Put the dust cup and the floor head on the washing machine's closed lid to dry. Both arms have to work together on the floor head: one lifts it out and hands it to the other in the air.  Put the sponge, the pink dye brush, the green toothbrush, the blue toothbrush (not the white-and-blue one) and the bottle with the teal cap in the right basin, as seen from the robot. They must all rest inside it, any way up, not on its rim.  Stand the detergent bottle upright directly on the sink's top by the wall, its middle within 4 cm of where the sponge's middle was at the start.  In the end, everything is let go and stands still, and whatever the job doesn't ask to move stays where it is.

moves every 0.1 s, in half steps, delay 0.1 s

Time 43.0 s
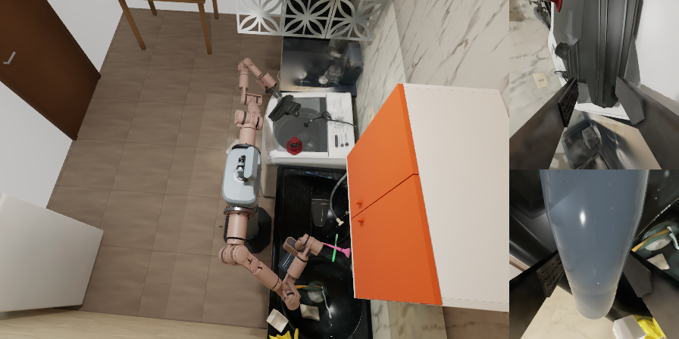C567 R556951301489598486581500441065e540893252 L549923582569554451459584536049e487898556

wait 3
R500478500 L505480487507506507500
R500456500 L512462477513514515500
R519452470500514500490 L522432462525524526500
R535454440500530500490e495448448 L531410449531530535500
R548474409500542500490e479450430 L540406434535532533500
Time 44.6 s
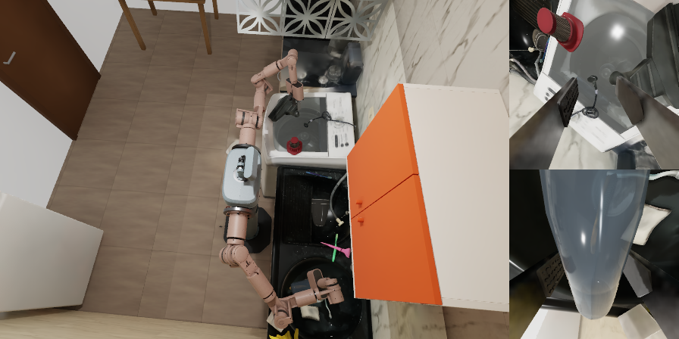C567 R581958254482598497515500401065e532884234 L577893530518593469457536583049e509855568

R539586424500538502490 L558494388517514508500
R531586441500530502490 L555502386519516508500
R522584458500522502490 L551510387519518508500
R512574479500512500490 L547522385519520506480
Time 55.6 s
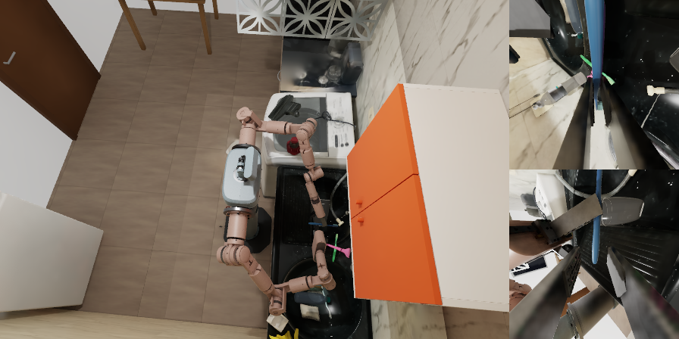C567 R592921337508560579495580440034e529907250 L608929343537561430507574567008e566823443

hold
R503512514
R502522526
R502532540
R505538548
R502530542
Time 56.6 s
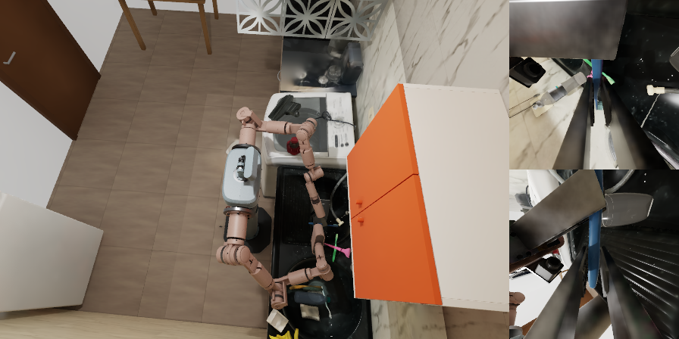C567 R594930348508561579494580440013e530911257 L608929343537561430507573568008e566823443

R500500500500500500488
R500500500500498500488
hold
hold
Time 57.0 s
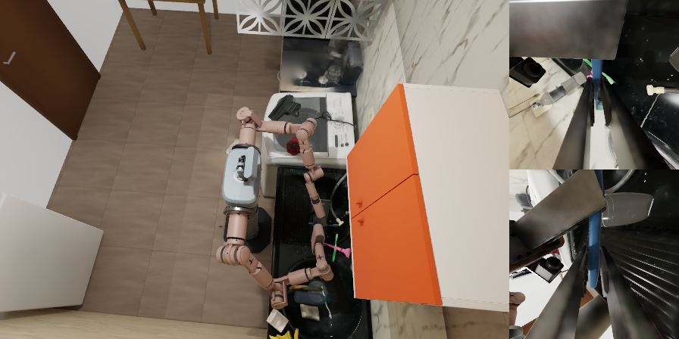C567 R594930349508560579494580440013e530911257 L608930344537561430507573568008e566823443

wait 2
L500500500500500500526
L500500500500500500526
L500500500500500500511
hold
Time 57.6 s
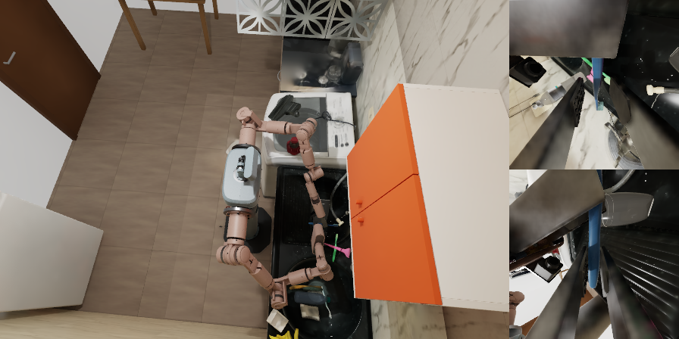C567 R594931349508560579495580440013e530911257 L608930344537561430507573568033e565822444

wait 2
R498488480 L492486517
R496474462 L483472532
R493494426490500503490 L471450557
R488518399478500504490 L463434578e486418560
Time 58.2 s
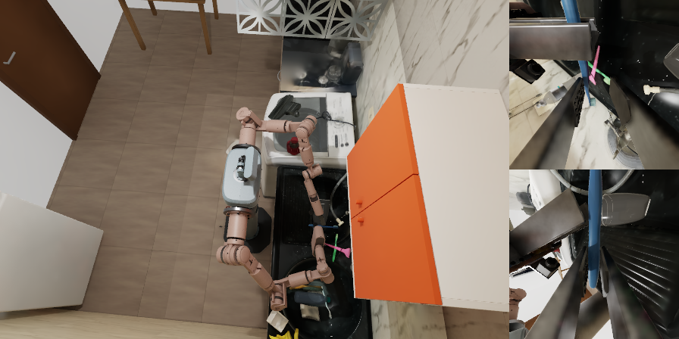C567 R592928343507561579495579439013e529909254 L604926348536561430507573568033e565817446

R489536385472500505490 L477458601504502502523e504442588
R490546378471498507490 L491490615507504505523
R488548379471498507490 L510536610513506505506
R488546379469500507490 L525572598515508507500
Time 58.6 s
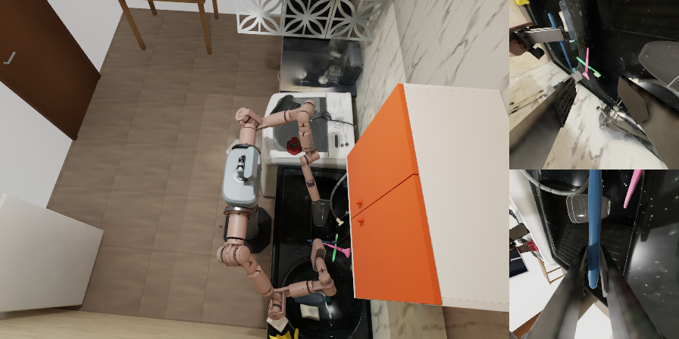C567 R590936319503576565493565425013e528902243 L600921369534565432508570571055e566809464

R486546379469500507490e491478473 L529586594515508509500
R488546379471498507490e492482477 L531588591513506509500
R489548381471498507490 L531590591515508507500
R486548379469500507490 L531590593515508507500
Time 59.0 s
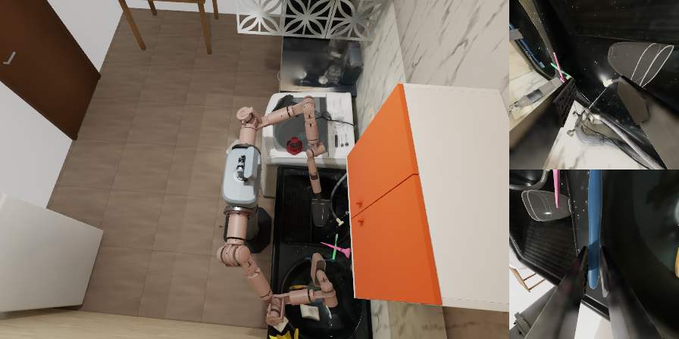C567 R587947291498590544491544411013e526896236 L607941391525575439512560579055e576829489

R486546379469500507490 L528590584513504509500
R486546379471498509490 L527592572511504509500e491634579
R487544381471498509490 L519576528507502507500e495596527
R487544381471500507490 L509558489501496506500
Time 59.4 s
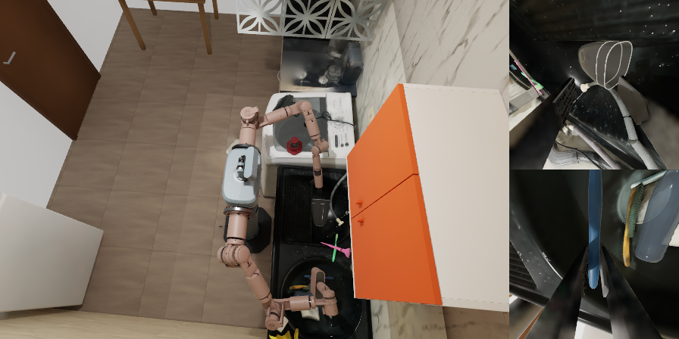C567 R584957265492597523491522403013e524892232 L613959406519582445512553584055e578852506

R487546381471500507490 L502528484
R484546379469498507490 L497508494
R485544381469498507490
R487544381471500507490e496506502
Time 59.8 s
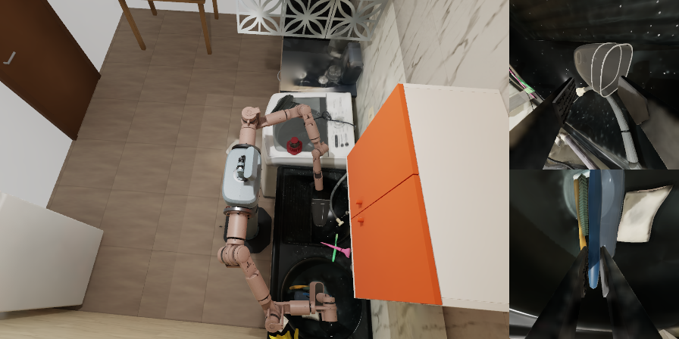C567 R581967240486599500492499400013e523890230 L613962402519581445512554583055e578857505

R488554397474500506490e499516508
R490562415478500504490
R494566454488498503490
R496564484
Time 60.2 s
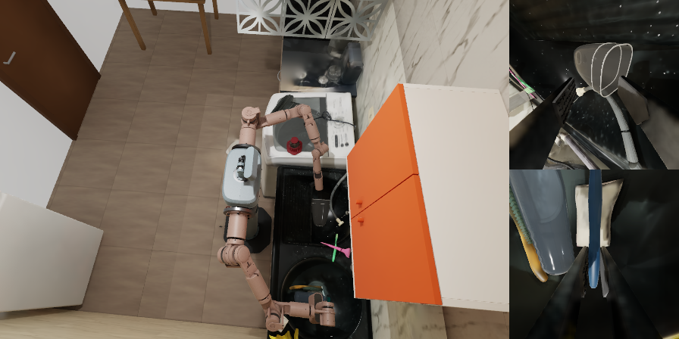C567 R580979221484597484493483402013e523892232 L613962402519581445512554583055e578857505

R498558498
R498550500
R498528502498500500516
R498508502498500500516
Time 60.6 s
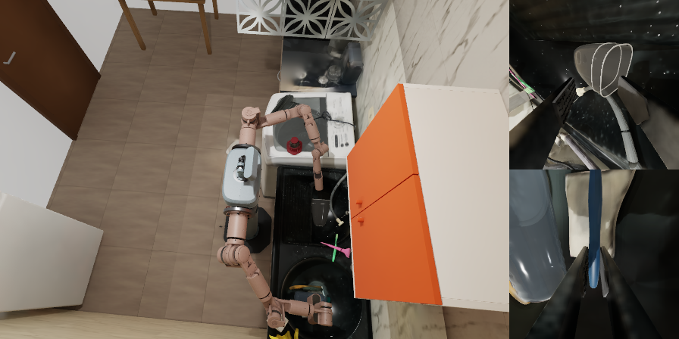C567 R579989221483597484494483402021e524895234 L613962402519581445512554583055e578857505

R500500500500500500507
hold
hold
hold
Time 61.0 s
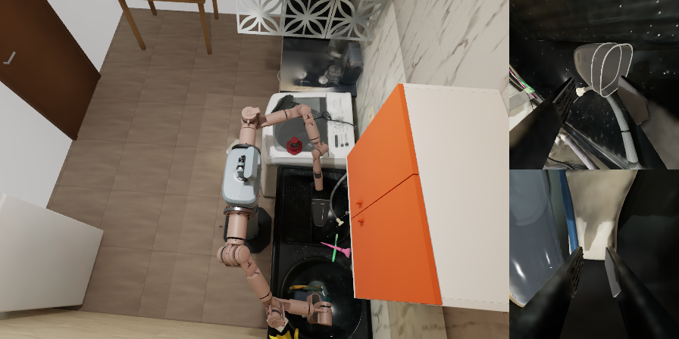C567 R579989221483597484494483402027e524896235 L613962402519581445512554583055e578857505

hold
hold
hold
hold
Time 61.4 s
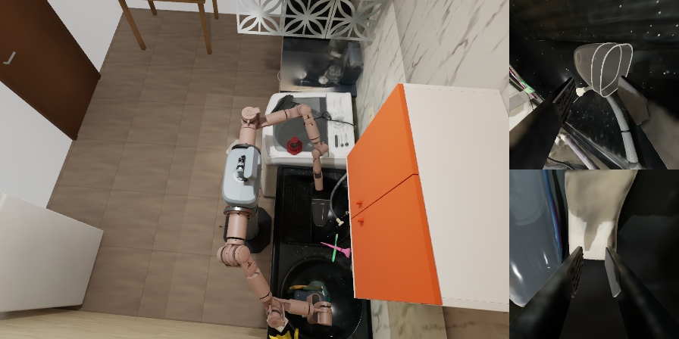C567 R579989221483597484494483402027e524896235 L613962402519581445512554583055e578858504

L509510489502500504500
L516522478503498508500
L515534468501498510500
L513542467503498508500
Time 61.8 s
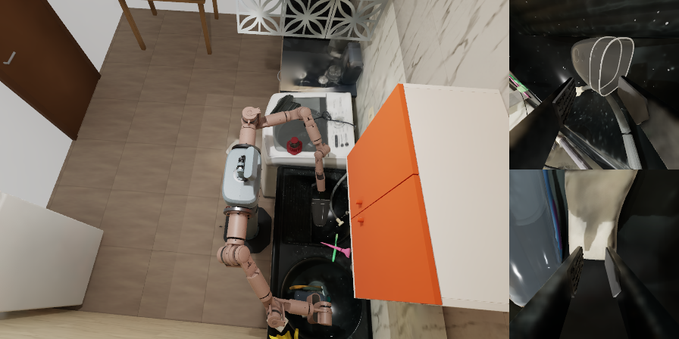C567 R579989221483597484494483402027e524896235 L617966399516583446510553584055e578862501

L505540471
L502534476
L502530480
L502526482
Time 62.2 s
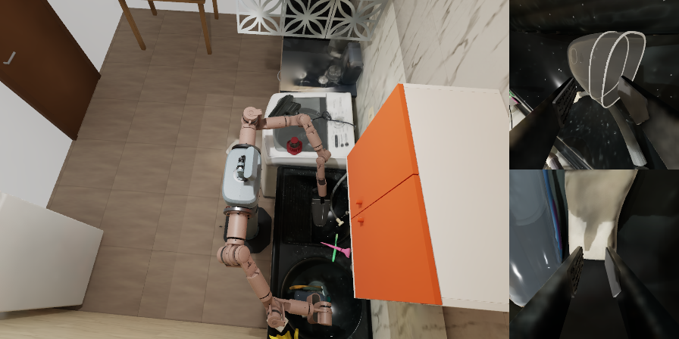C567 R579989221483597484494483402027e524896235 L619972395516584447508552585055e578868495

L499514490498500500460
L498506496498500500460
L500502500500500502469
L500500500500500502480
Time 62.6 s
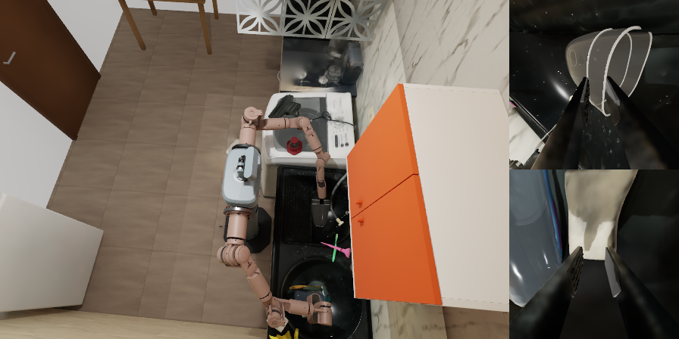C567 R579989221483597484494483402027e524896235 L619974392515583446507553584015e578872492

L500500500500500500485
L498502500500500500486
L500500500500500500486
hold
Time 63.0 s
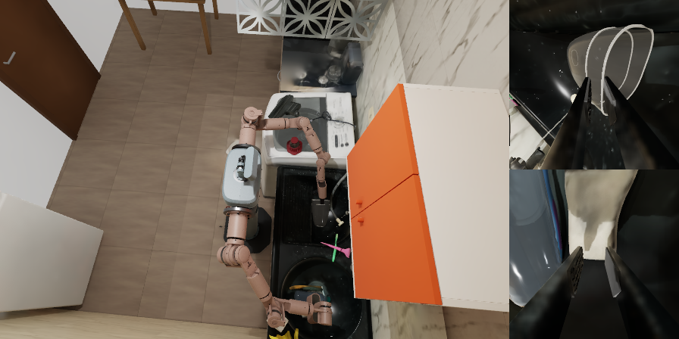C567 R579989221483597484494483402027e524896235 L619974392515583446508554584014e578871493

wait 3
L498476500496500500490
L500452500492500499490
L502428500486500497487
L504410502482500498490
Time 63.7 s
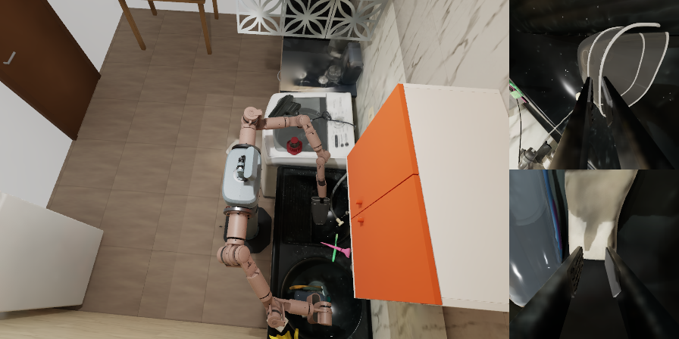C567 R579989221483597484494483402027e524896235 L618966392515579441508558581007e577869498

L503400512482500498494
L502394520482498500500
L498392538482498500500
L493392555484498498500
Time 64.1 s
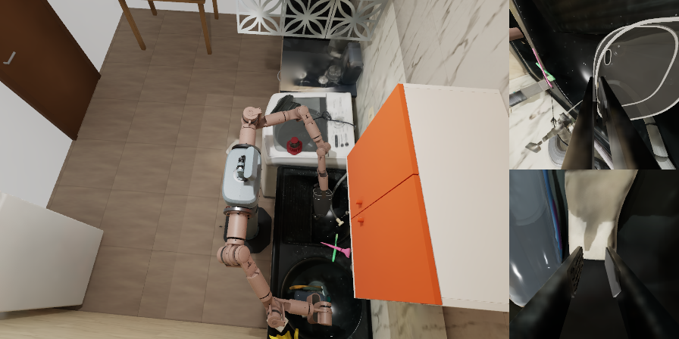C567 R579989221483597484494483402027e524896235 L617948395515573433508567574003e575864511

L491394573486498497497
L490396585486498497497
R500478500 L488396589486498499497
R500454500 L486398590486498499497
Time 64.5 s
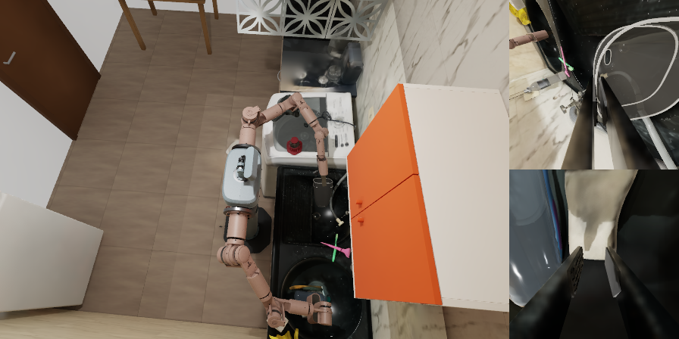C567 R579988221483597484494483402027e524895234 L613924412515564425509575566003e563859534

R507422509500502498517 L486398588486498499497
R514396521500502496517 L486398588488498499497
R537412555501504492505 L489404595486498499497
R556436585503506490500 L492410601484498498497
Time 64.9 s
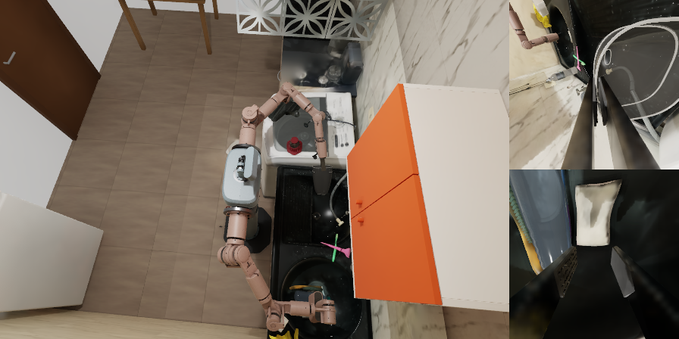C567 R581972225485598484491483402044e525891232 L610906428516558420510580559003e551857548

R564446602505506489500 L493424611482496500497
R566450604503508488500 L495438619482496500497
R566452606503506488500 L500456627482498500497
R567452608505506487500 L504468630482498500497
